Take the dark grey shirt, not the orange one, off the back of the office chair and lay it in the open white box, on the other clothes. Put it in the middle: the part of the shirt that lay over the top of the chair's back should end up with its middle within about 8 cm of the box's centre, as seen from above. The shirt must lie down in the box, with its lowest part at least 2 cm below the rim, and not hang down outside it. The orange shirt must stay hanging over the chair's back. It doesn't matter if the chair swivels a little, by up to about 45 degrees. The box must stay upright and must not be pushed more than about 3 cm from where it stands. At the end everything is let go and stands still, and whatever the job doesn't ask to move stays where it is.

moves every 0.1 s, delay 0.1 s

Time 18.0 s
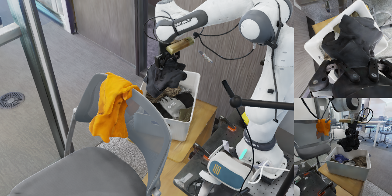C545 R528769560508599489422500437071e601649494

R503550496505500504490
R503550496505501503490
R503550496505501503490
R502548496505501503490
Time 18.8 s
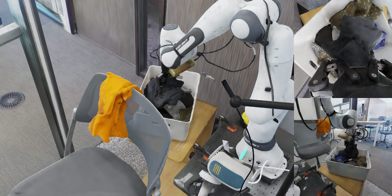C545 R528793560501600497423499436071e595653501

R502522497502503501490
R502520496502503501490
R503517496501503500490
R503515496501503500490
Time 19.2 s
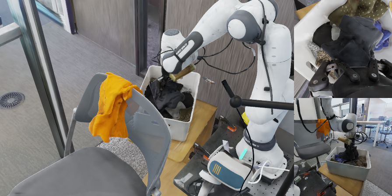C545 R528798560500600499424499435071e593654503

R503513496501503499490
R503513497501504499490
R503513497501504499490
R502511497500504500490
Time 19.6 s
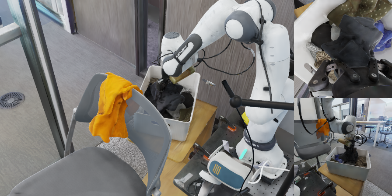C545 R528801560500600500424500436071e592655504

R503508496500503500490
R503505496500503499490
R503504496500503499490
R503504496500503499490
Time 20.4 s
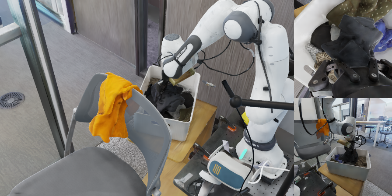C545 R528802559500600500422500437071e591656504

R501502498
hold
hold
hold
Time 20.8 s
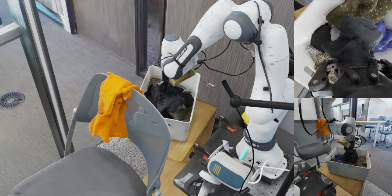C545 R528803559500600500422500438071e591656504

R500500500500500500518
R499500500500500500518
R499500500500500500518
R499499501500500500511
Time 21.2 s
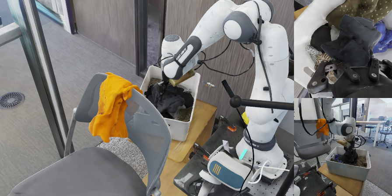C545 R529803558501600499422500438087e591656504

R499498502
R499498502
R499498502
R499498502
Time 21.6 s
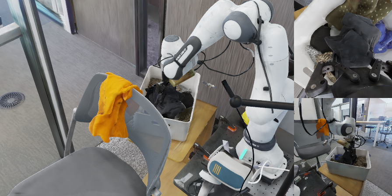C545 R528803558501600499422500438088e591656504

R499498502
R500498502
R500498502
hold
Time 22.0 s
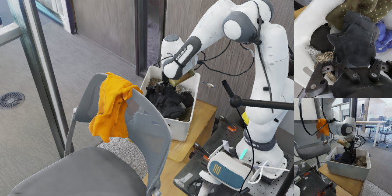C545 R528803559501600500422500438088e591656504

R500490500
R501481500
R501464499
R503448498
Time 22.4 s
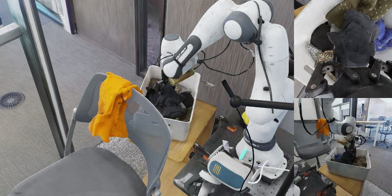C545 R527799560500600501422500438088e593654501

R504437496
R504431494
R504431492
R504433490
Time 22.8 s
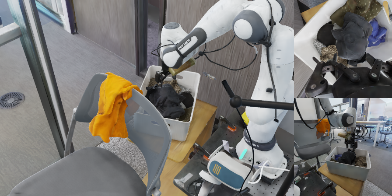C545 R528780562501600502421502438088e600649494

R503443489
R502451488497499501500
R500470488497499501500
R499485488496499501500
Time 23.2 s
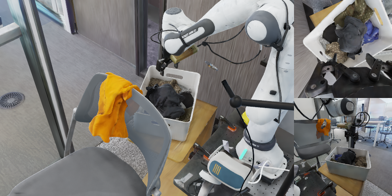C545 R529766562500600503421502439088e606646489

R499495488496499500500
R498500489496499500500
R498501489496498500500
R497501489496498500500
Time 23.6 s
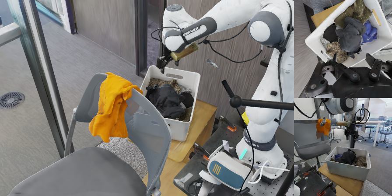C545 R529765561501600503421502439088e607645487

R497500491497498501500
R498500495
R500499498
hold
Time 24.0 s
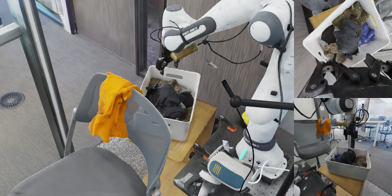C545 R528765559500600500422500438088e607645487

hold
hold
hold
hold
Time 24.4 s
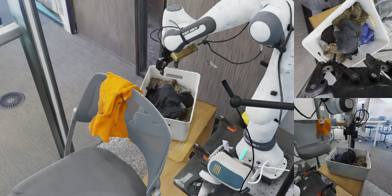C545 R528765559500600500422500437088e607645487

hold
hold
hold
hold
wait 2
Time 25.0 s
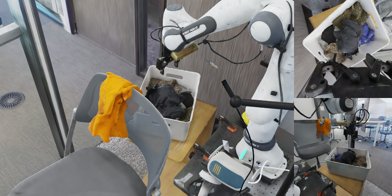C545 R528765559500600500422500438088e607645487

hold
hold
hold
hold
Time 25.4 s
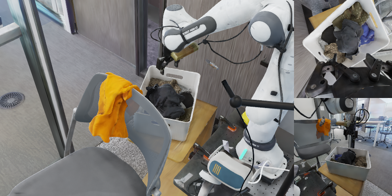C545 R528765559500600500422500438088e607645487

hold
hold
hold
hold
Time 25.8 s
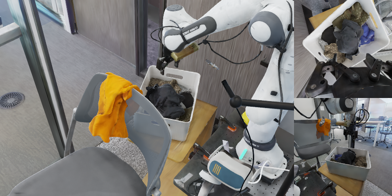C545 R528765559500600500422500438088e607645487

hold
hold
hold
hold
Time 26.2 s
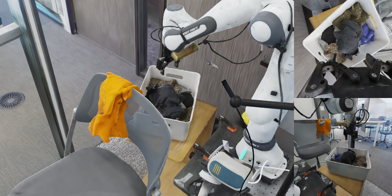C545 R528765559500600500422500438088e607645487

done
